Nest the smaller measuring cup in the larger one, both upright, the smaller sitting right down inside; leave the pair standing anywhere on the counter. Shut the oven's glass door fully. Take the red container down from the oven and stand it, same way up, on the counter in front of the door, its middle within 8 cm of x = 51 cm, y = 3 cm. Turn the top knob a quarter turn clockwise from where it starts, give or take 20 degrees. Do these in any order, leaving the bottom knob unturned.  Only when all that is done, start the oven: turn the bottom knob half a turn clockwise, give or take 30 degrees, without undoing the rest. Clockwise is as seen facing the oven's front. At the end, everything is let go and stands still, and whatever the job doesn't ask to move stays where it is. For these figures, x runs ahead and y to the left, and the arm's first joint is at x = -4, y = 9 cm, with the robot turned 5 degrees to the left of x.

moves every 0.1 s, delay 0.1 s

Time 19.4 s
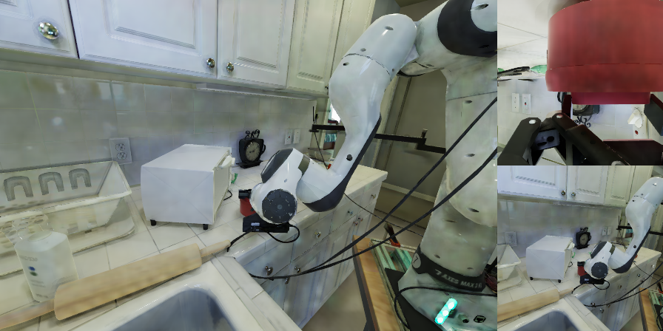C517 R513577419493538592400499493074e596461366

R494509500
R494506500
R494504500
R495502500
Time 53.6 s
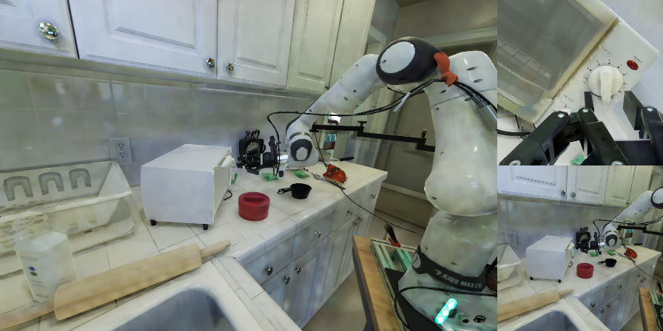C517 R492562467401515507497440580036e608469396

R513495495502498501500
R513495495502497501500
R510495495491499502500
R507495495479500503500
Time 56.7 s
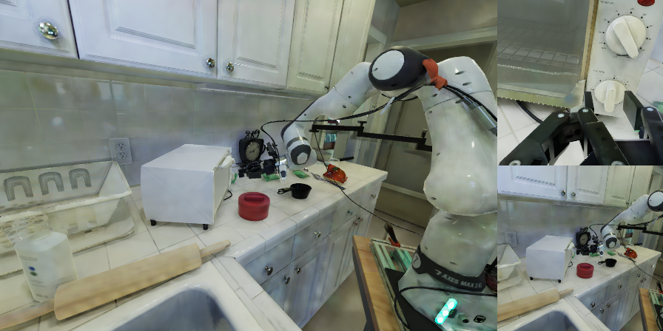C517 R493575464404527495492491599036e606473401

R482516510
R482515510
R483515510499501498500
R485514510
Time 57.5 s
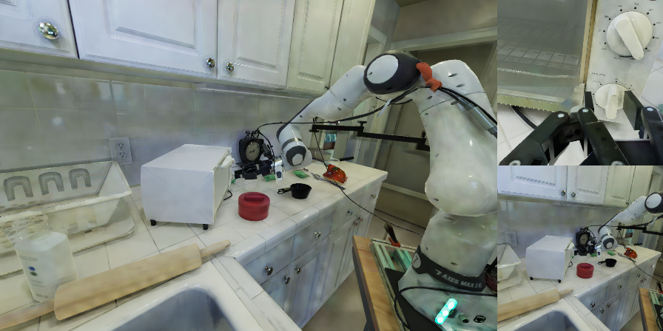C517 R489577465404528495492492599036e604476403

R492511507
R495508505
R497505503
R500501502
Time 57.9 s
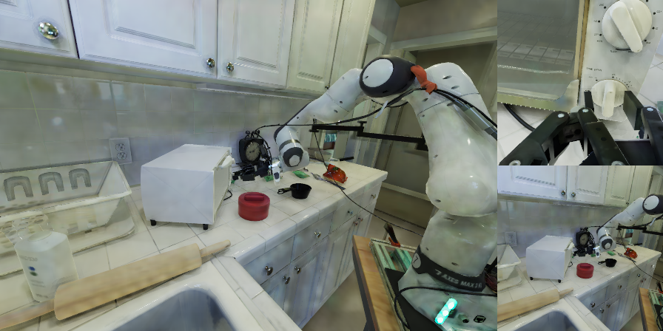C517 R487580466404529495493492599036e603478404

hold
R502498500
R502498498
R501498498
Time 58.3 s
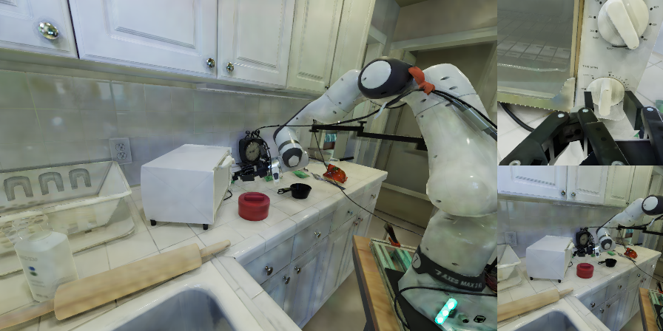C517 R487580467404529495493492599036e602478405

R501498498
R501498498
R501498498
R501498498
R501498498
R501498498500500500464
R501498498500500500464
R501498498500500500467
R501499497500500500476
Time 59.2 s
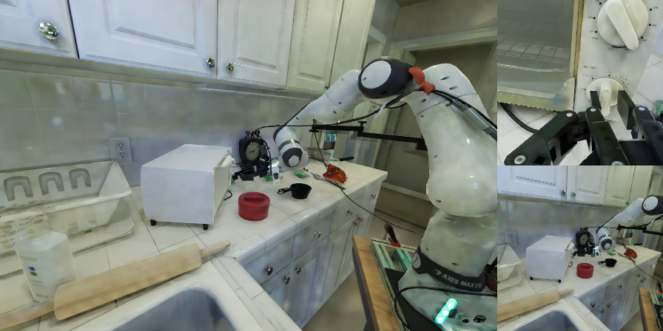C517 R487580467404529495493492599016e602478405

R501499498500500500485
R501499500500500500488
R501499500500500500488
R501499500500500500488
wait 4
R501499500483506500490
R501499500465511499490
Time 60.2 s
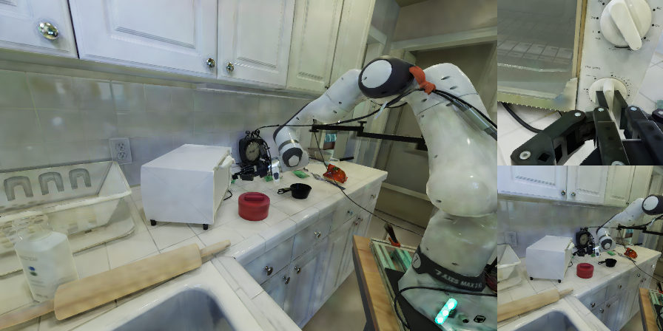C517 R487580466405529495493495600012e602478404

R501499500451515499490
R501499500445517498490
R501499500442518498490
R501499500441518498490
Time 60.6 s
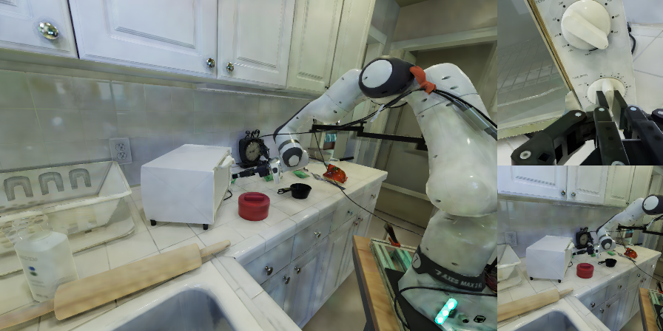C517 R487580466405529496510545589011e603478404

R501499500440519498490
R500499500440519499490
R500499500439519499490
R500499500439519499490
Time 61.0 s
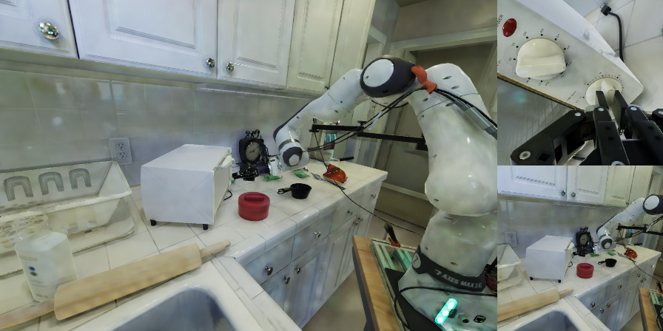C517 R487580467405530497526586544012e604478405

R499499500457513500490
R499499500475507501490
R498499500488503501540
R498499500494501501540
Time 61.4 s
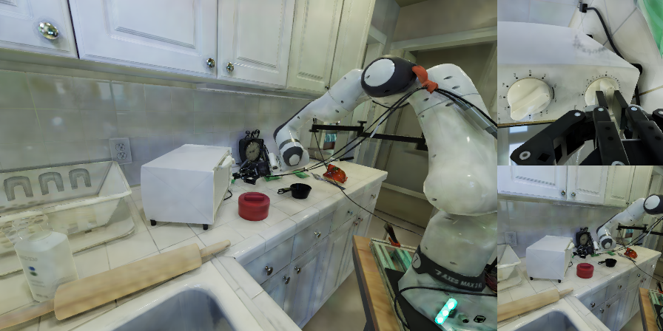C517 R487580467405531497530595509013e604478405

R498499500497500501540
R498500500499500501539
R499501501500499501530
R499502501500499501522
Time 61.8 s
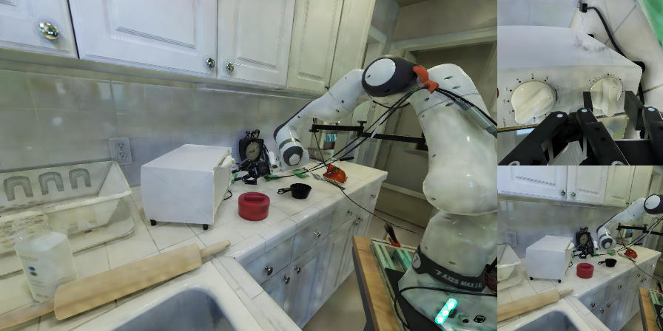C517 R487579466405530496530595507047e605478406

R499503501500500501514
R498503501500500501505
R498503500
R498503501
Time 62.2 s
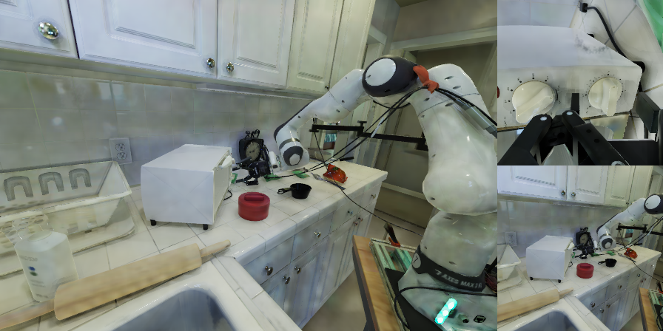C517 R487579466405530496530595507060e605478406

R498502501
R498500502
R498499503
R499498503
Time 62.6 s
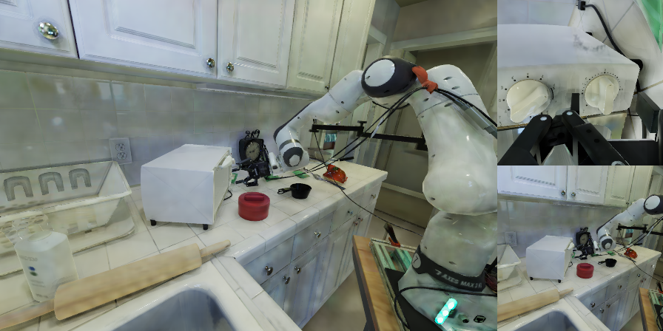C517 R487580466405530496529595506060e605478406

R499499503
R499499503522493501500
R499500502544487502500
R499501501560482502500
R500501500568479502500e491498493
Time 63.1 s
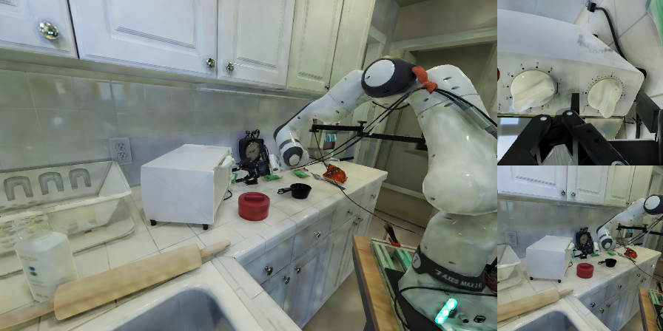C517 R487579467404529496525589538060e605478406

R500502500572478502500e490497492
R500501500573478502500
R499500500574479502500
R499498500574479502500
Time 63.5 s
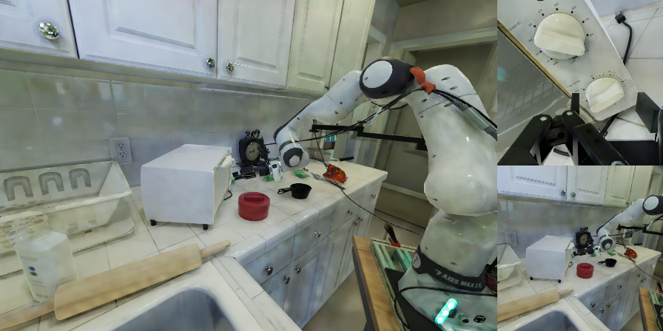C517 R487580467404529495507540592060e603479406

R500497500574479502500
R500497500575478502500
R501496500575478502500
R501496500575478502500
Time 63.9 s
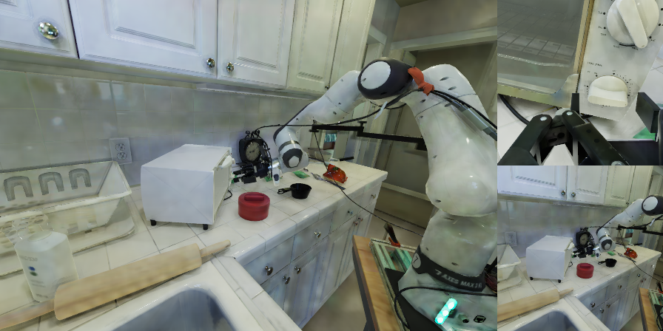C517 R487581467404529494485467593060e602479405

R501496499575478502500
R501496499575478503500
R501496499575478503500
R501496500576479503500
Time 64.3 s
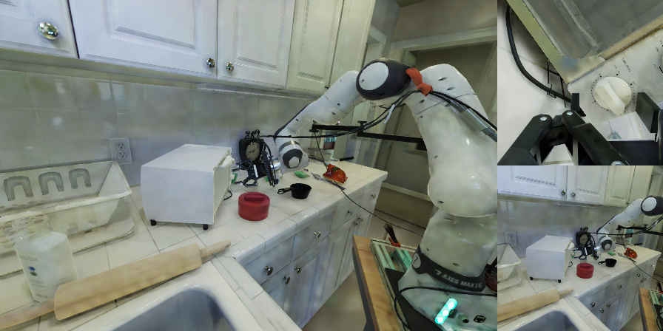C517 R487581466404529494471414541060e601479405

R501496500554485501500
R501496500533492500500
R501496500516497500500
R501495500508499500500
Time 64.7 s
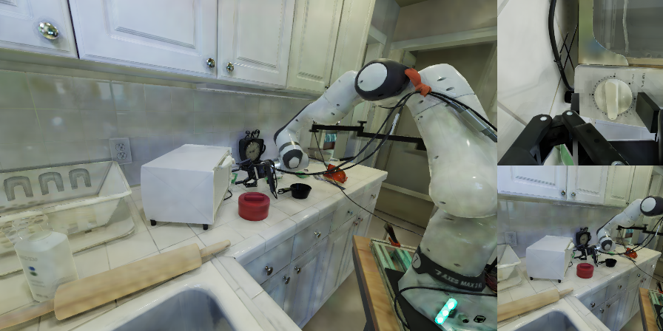C517 R487581467404529494471404497060e600479404

R501495500504500499500
R501496500
R501496499
R501496499
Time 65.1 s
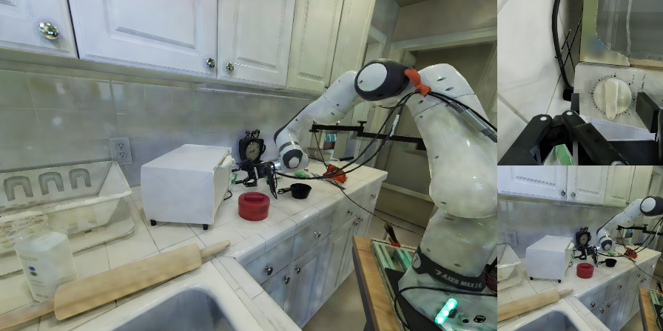C517 R487581467405529494471404494060e600479404

R502496498
R502498498
R503500498
R504502498
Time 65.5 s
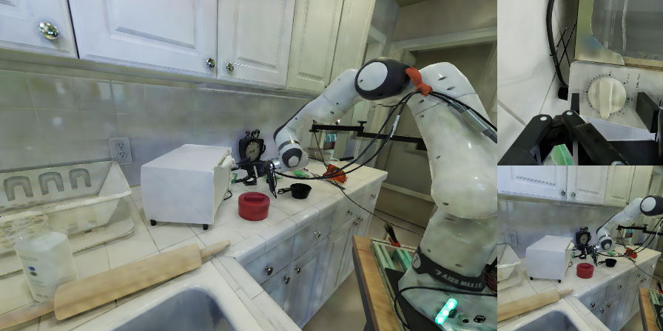C517 R486580467405529495471405493060e599478403

R503502498
R502502498
hold
hold
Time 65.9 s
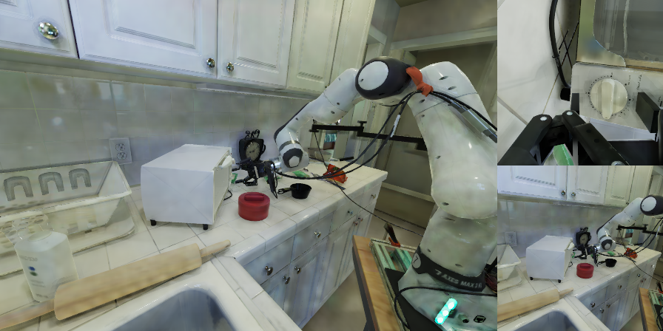C517 R487580466405530495471405493060e599478402

hold
hold
hold
R500500501500500500460
R500500500500500500460
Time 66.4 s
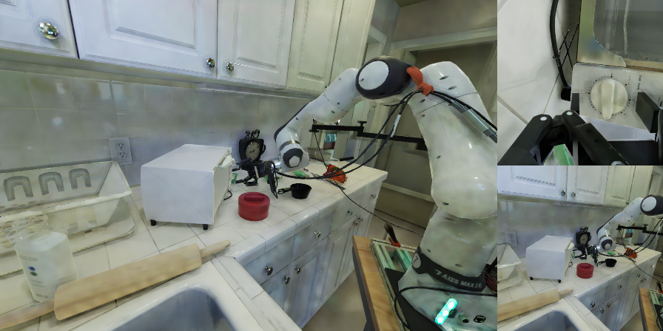C517 R487580467405530495470405493057e599478402

R499500500500500500460
R499500500500500500460
R499500500500500500461
R499500500500500500470
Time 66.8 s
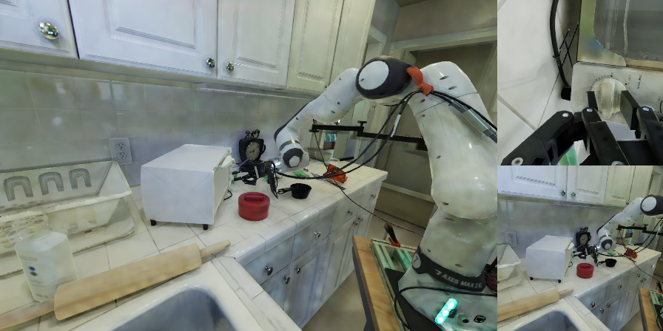C517 R487580467405530495470405493021e599478402

R499501499500500500479
R499499499500500501488
R499499499500500501488
R499499499500500501488
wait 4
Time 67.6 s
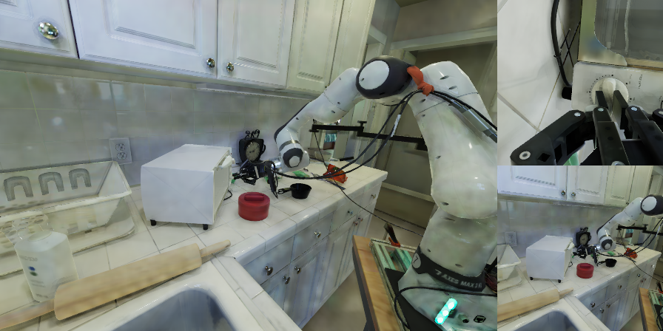C517 R487580467405530496470405493013e600477402

R499499499483505500490
R499499499466510500490
R498499499451514499490
R498499499444516498490
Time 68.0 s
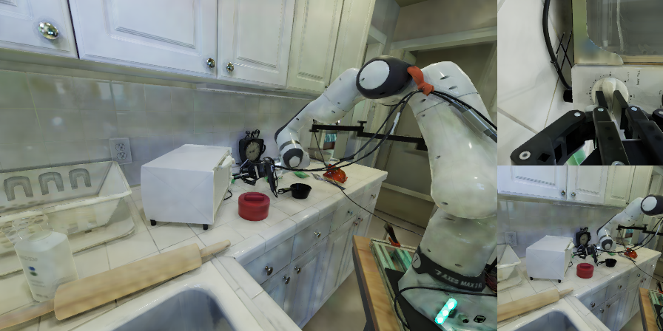C517 R488580467404529496470406517013e600477402

R498499500441517498490
R497499500440517498490
R497499500439517497490
R496499500439517497490
